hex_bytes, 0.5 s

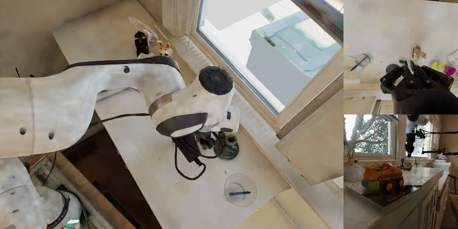R 86 696 273, 0 100 4, -58 -4 82, 17. Camera 811, 1 89 46, 100 -1 0

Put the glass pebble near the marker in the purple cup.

6E4B357168077F7806FFF
